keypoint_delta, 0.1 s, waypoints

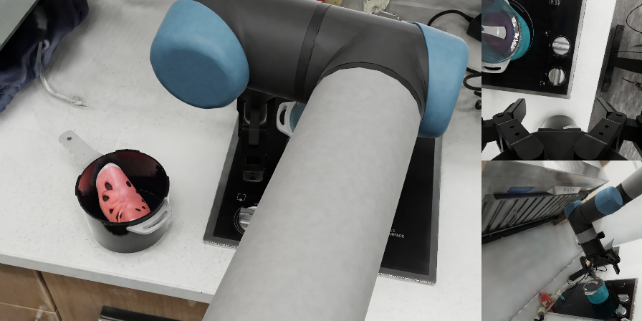R 19 603 499, 0 100 -1, -6 -1 -100, 85. Camera 777, 0 79 62, 100 0 0

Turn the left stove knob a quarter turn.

R500496499503500507500502498
